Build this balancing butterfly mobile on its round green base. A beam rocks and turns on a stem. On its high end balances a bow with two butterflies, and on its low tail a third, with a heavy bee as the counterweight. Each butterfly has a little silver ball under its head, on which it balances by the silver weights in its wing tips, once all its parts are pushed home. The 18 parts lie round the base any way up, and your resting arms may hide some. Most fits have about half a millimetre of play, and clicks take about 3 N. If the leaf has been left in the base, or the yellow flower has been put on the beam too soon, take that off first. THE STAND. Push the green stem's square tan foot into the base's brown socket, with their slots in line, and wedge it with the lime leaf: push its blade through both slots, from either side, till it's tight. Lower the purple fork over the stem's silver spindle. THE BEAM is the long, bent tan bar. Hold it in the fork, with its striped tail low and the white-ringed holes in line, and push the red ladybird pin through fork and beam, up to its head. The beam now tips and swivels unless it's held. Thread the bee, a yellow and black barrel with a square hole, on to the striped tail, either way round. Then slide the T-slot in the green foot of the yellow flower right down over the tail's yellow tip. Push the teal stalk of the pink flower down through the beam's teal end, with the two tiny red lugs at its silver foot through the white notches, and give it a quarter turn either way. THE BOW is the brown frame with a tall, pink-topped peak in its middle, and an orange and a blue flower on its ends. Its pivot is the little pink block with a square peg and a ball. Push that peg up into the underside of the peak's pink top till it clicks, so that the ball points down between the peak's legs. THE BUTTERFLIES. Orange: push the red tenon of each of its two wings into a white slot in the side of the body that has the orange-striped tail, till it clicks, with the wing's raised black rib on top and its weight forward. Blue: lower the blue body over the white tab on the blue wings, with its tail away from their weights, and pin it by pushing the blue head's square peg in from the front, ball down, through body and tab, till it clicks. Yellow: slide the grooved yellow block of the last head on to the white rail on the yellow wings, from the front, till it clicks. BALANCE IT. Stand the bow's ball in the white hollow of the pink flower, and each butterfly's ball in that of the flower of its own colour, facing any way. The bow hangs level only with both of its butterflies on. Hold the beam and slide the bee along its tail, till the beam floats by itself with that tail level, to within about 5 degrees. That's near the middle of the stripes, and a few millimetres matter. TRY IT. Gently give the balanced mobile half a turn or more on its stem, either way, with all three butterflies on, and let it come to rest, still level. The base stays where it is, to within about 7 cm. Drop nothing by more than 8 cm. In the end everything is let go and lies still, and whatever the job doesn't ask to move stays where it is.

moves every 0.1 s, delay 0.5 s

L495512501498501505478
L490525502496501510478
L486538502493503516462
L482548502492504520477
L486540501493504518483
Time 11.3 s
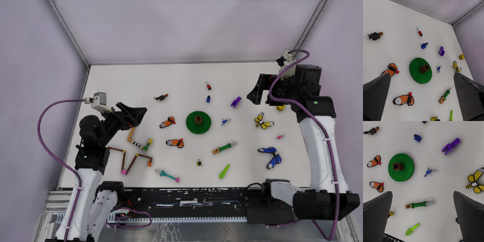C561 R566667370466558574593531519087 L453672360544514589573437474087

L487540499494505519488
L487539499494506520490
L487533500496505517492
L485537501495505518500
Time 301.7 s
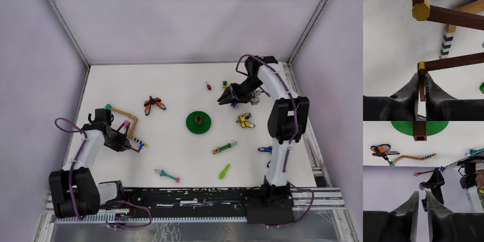C561 R536701383441580487521499402012 L431726343506598520541479589007

L483509470482482503494
L490510474485488502494
L495511477487493502494
L499512479489496501494
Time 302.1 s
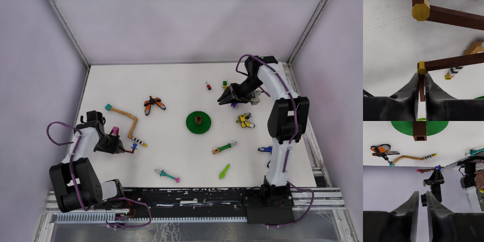C561 R536701383441580487521499402012 L422730339502600507513493599007

L499513480490497501494
L499514479491497502494
L500515477490498501494
L501516476490498501494
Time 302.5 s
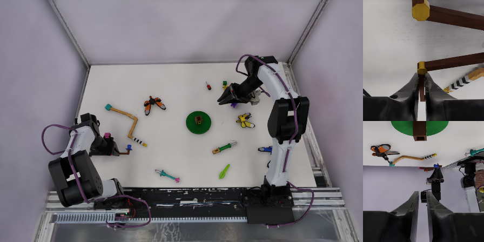C561 R536701383441580487521499402012 L419732337501600501502499600007

L501513477490498501494
L501510476490498501494
L501507476490498501494
L502507476490499501494
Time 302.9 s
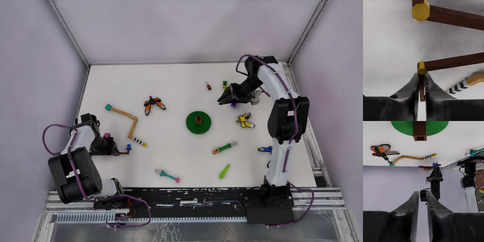C561 R536701383441580487521499402012 L418734338501600501501499600007

L502507475489499501494
L502507475489499501494
L502506477490499500494
L502503481492499500494
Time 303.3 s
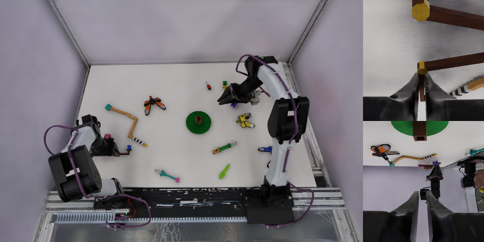C561 R536701383441580487521499402012 L418736338500600502501498600007

L502501488495499500494
L501500494
L501499498
hold
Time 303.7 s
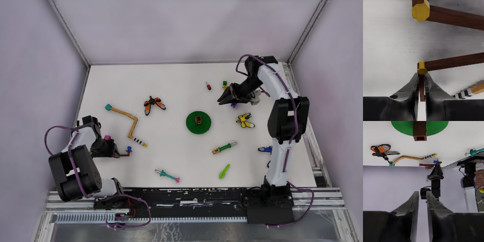C561 R536701383441580487521499402012 L418737335500600496500504600007

hold
hold
hold
hold
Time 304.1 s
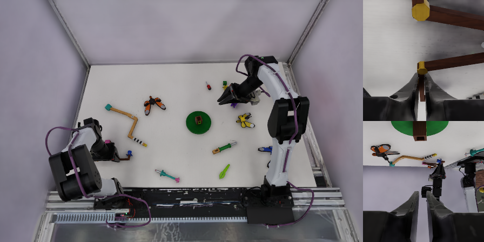C561 R536701383441580487521499402012 L419738332500600492499508600007

hold
hold
hold
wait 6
L500502501501502501494
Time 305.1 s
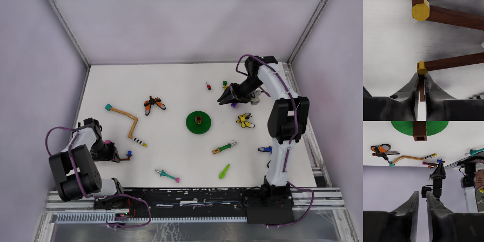C561 R536701383441580487521499402012 L419737332499600492499508600007

L500504501502503502494
L500505501502503502494
L500505502502502501494
L499504503
L499503502
L500502502
L500502501
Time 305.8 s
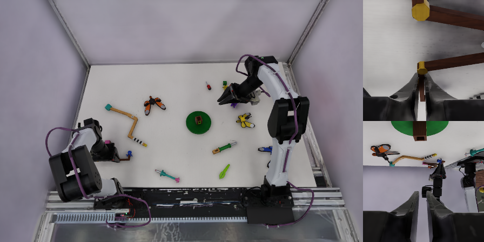C561 R536701383441580487521499402012 L419738332499600493499507600007

L500502501
L500502501
L500502501
L500502500
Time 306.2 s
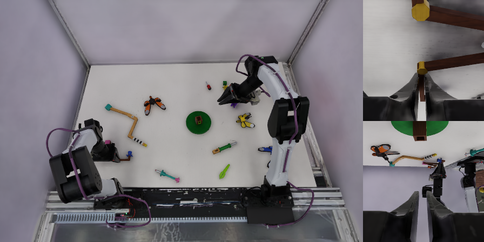C561 R536701383441580487521499402012 L419738332498600494500506600007

L500500500500500500494
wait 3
L500500500500500500514
L500500500500500500512
L500500500500500500511
hold
L500499498
L501499498
L501499498
R502507490501498497524 L501495499
R503514480502497494524 L501491498
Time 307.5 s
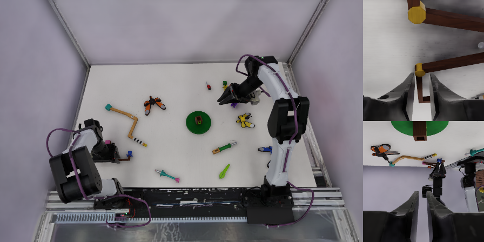C561 R536701383441580487521499402012 L418739333498600495500505600019

R507523468503495491519 L501486499
R510524461505494489500 L500482502
R509519466508494489500 L499481506
R508520468509492489500 L498481507
R509523468509492488500 L499482506
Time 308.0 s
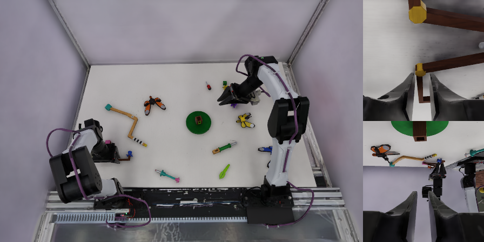C561 R537704381443581485521497402035 L419739331498600493500507600019

R509525469508492489500 L499483505
R510526466507492488500 L499483505
R510526467508492488500 L499483505
R510525469508492488500 L499484505
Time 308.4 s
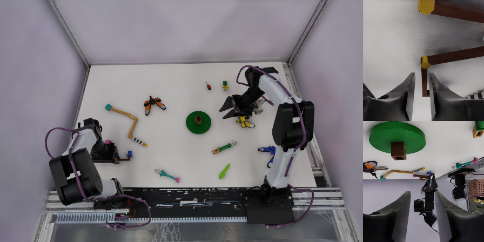C561 R540710370452587486524497403036 L419735331499600493500507600019

R510523472507492489500 L499486506
R509520477506493491500 L499489505
R508518481505494492500 L499490505
R506516483504495493500 L499491506
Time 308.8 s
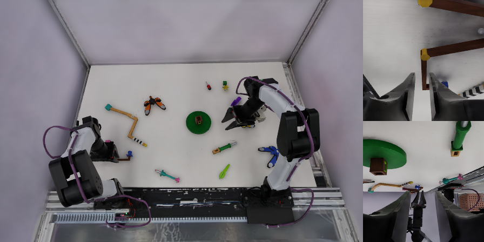C561 R543718359462592487529498404036 L419732331499600493500507600019

R505513486504495494500 L499491506
R503512489503496496500 L498491507
R502512492502497497500 L498492507
R500513493502497497500 L498493507
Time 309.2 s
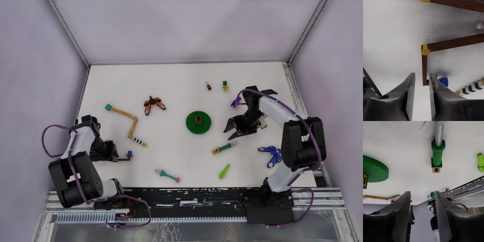C561 R545723352471595488533499406036 L419731331499600492500508600019

R499513492501497498500 L499496504
R499514492501497498500
R500512492
R500510494
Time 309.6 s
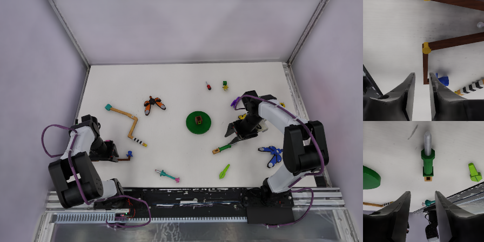C561 R546725350474596490535500406036 L419730332498600493500507600019

R500508494
R500506494
R501506493
R501506492
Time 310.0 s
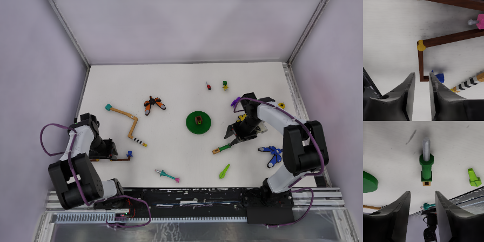C561 R546727349474596490536500407036 L418729333498600494500506600019

R501506492
R501504493
R500502497
hold
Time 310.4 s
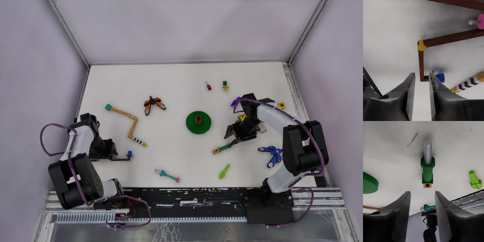C561 R546728349474596492536501407036 L418729333498600494500506600019

hold
hold
hold
hold
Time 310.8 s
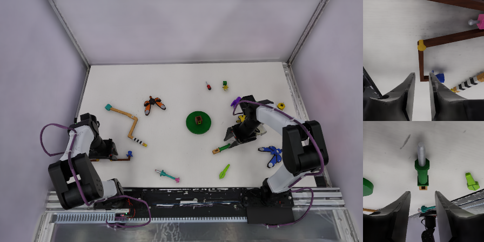C561 R546729347475596490537499407036 L418729333498600494500506600019

hold
hold
R499508499
R497515499500500499500
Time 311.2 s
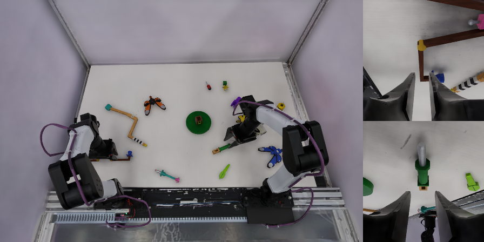C561 R546729347475596490537500407036 L418729333498600494500506600019

R497519499
R496519501
R497518503
R497518503
R497518501498502499500
R497518500498502499500
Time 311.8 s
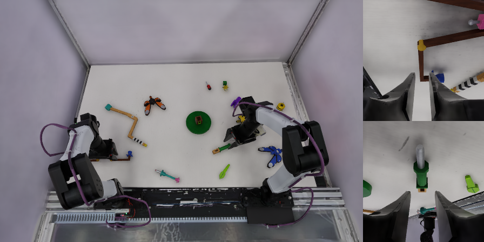C561 R545731346476597491539501408036 L418729333498600494500506600019

R498518500497502499500
R498517500497502499500
R499514501497502499500
R499511500497502499500
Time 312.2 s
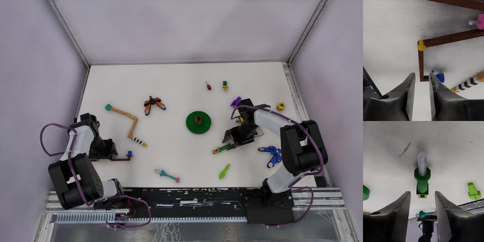C561 R544734347475597492539503408036 L418729333498600494500506600019

R500509500497502499500
R500509499497502499500
R500509498497502499500
R501509498496502499500
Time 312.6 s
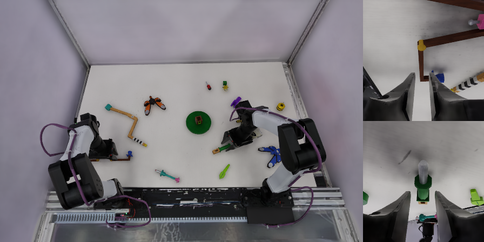C561 R543737347476597493539503408036 L418729333498600494500506600019

R501507498497501499500
R500504499
hold
hold
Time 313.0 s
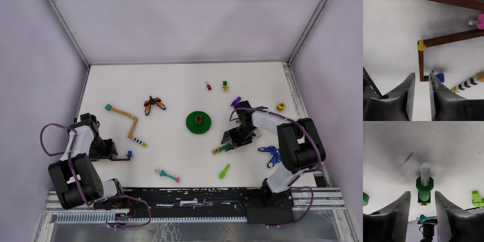C561 R543738347476597493539503408036 L418729333498600494500506600019

R500499501500500500464
R500499501500500500464
R500499501500500500474
R500500500500500500486
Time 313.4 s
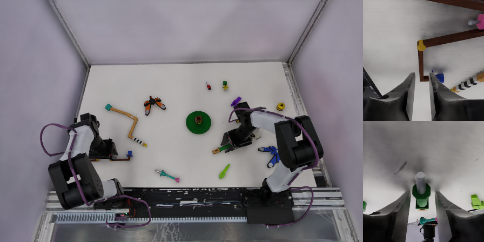C561 R543740346476597491538500408036 L418729333498600494500506600019

R501500500500500500486
R500500500500500500486
hold
hold
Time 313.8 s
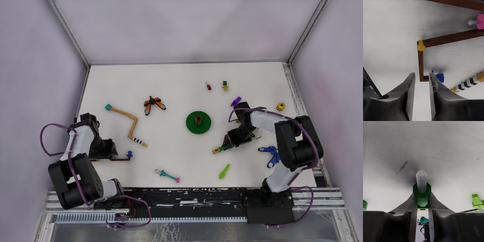C561 R543739347476597491538500407014 L418729333498600494500506600019

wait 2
R500487500 L508496501505506503500
R500473499 L516493503510511505500
R496469505506496497490 L523490503515516508500
R491465513514491495490 L525492499515516509500
R487467518520488493490 L523496495513516510500
R487472520522486491490 L520498496512515511500
R490476521522486490490 L517498497512514512500
R490477524524486490490 L516498499513513512500
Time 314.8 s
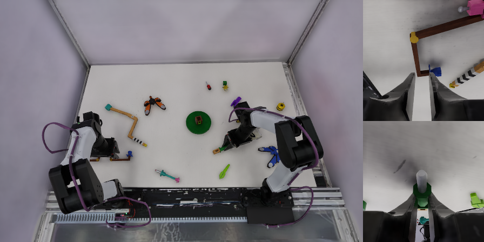C561 R544738346478597489538499408014 L423725336495600506511495599019

R490475526525485490490 L516497500514513513500
R488473530527485491490 L515497502515512513500
R487471533528485491490 L514497503516512513500
R487470534529485492490 L513497505517511513500
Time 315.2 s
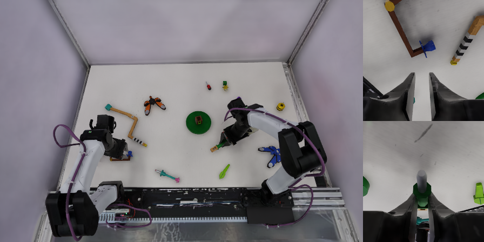C561 R539732349487599503552509415014 L434721335491596526535479591019

R487470534529484492490 L513496506518511513500
R486468534529484492490 L513495508518511514500
R485467535530484492490 L513494509519511514500
R485466535530484492490 L513493511520511514500
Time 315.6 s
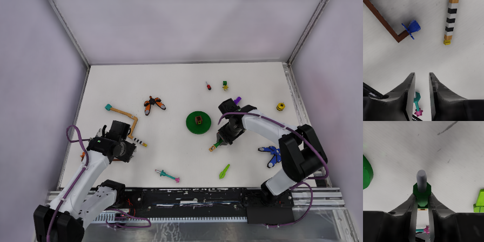C561 R536730351494598517564516425014 L442718334491591540552470580019

R484465536531484492490 L514493511521511513500
R484464535531485492490 L514492512522511513500
R485465534531485492490 L515491512522511513500
R486466532530485492490 L515490513522511513500
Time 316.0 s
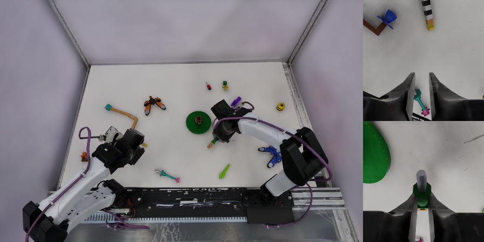C561 R532727356499593536578523442014 L451715334493581558571463560019

R487467531530485491490 L516489513523512513500
R488467530529485491490 L516490513523513514500
R487466529529485491490 L517490513523514514500
R486464529530485492490 L518489513523514514500
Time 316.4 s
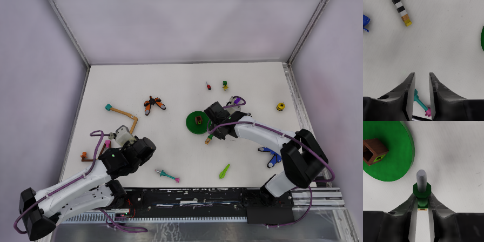C561 R528723362499585553587527459014 L458712334499571570581460542019

R486463529530485492490 L519488513524514514500
R484461529531485493490 L521487512524515514500
R483458529531485493490 L522487511524515514500
R483457529531486494490 L522485511524515513500
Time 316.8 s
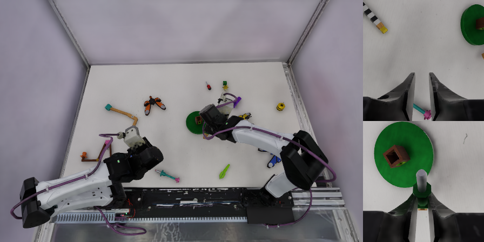C561 R524720367496572570595524481014 L467707335509556582590461517019

R482458528531486494490 L523484510523515513500
R483459528531485494490 L524484509523515512500
R484464526529486494490 L524484509522515511500
R485470524526488494490 L522486507521514510500
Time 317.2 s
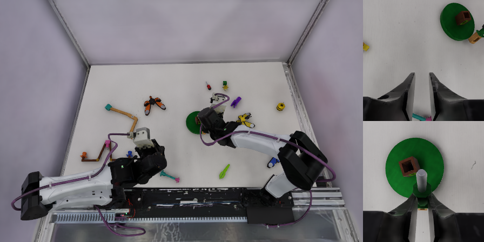C561 R520717372490557581599516501014 L475704336521542589595468493019

R487475521522490495490 L519487506518512508500
R489481516517492498490 L517489504514511506500
R492485511513495501490 L514491503512509505500
R494488509510497503490 L512495502509508504500
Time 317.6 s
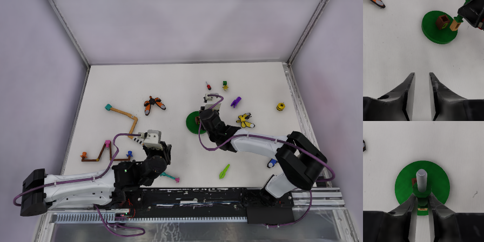C561 R517711377482542589598508516014 L481701337531529590594479474019

R495492507508498504490 L509499502508507505500
R495493507507498504490 L508500502507506505500
R496494506506498504490 L508500502507506504500
R496493506506498504490 L507502502506505504500
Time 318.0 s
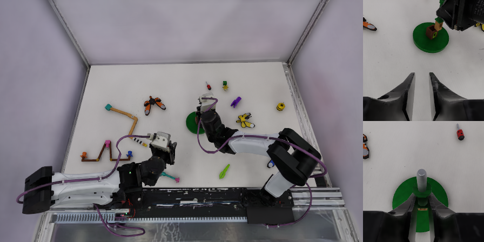C561 R515711380478532592597499524014 L487697339540519590592490462019

R497491505505498504490 L504503501505503503500
R497491505505499503490 L501504502503502502500
R498491504504499503490 L499505502502501502500
R497491504504499503490 L498506502
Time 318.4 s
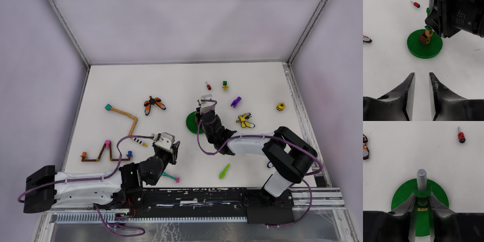C561 R514713381477530593597498524014 L490695339545515588589496455019

R498491504504499503490 L498506502
R498491504504499503490 L497506502
R498491504504499502490 L498504502
R498492503503499502490 L499501502
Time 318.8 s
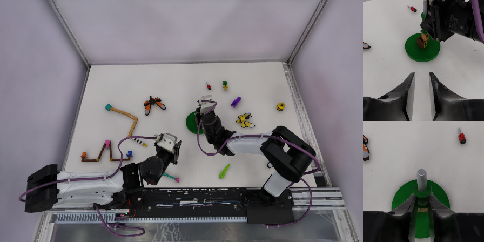C561 R514713381477529593597499525014 L491695339547513587588498453019

R498494502
R499497501
hold
hold
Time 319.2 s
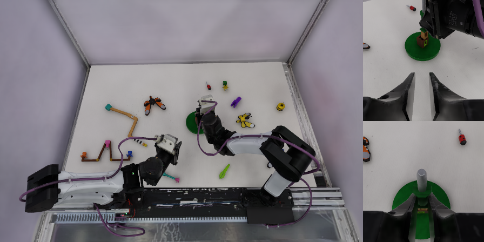C561 R514712381476526593597500525014 L491696339547513587588500452019

hold
hold
R501503500
R501506501
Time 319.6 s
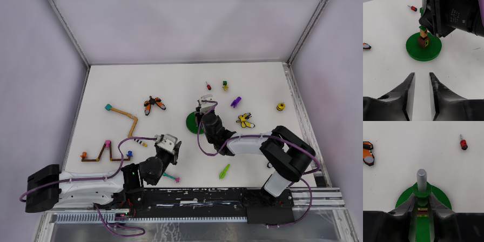C561 R513710382475525594597500526014 L491696339547513587588500452019

R501506501
R501505501
R501503500
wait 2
R501502501
R501503501
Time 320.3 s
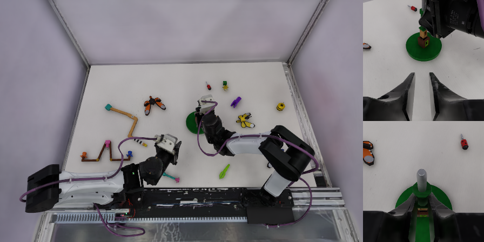C561 R513712382475525593597500526014 L491696339547513587588500452019

R501505501
R500505500
R500505500
R499505500
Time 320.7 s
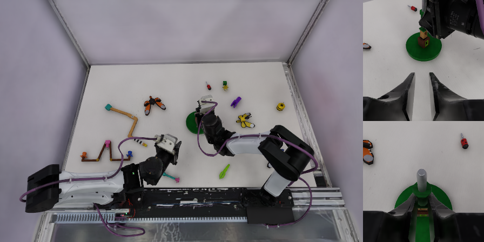C561 R513712382475525594597500526014 L491696339547513587588500452019

R499504500
R499503500
hold
hold
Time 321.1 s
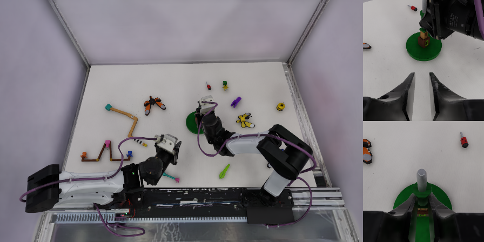C561 R513713382475525594597500526014 L491697339547513587588500452019

hold
hold
hold
hold
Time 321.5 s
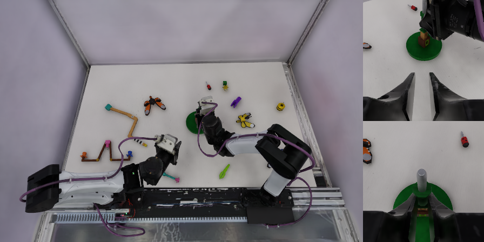C561 R513714382475525594597500526014 L490697339547513587588500452019

R500505500
R500508500
R500509500
R499511500
R499514499
R500515499497499498490
R500518498497499498490
R500521497496499497490
R501517497497499498490
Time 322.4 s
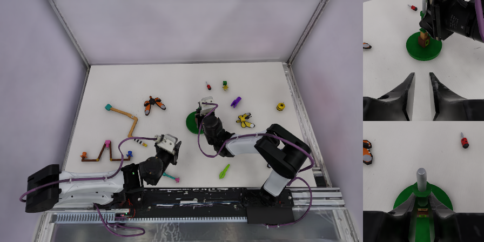C561 R513713382475522594597501526015 L491697339547513587588500452019

R501513497
R501514497
R501514497497499499490
R501513497497499498490
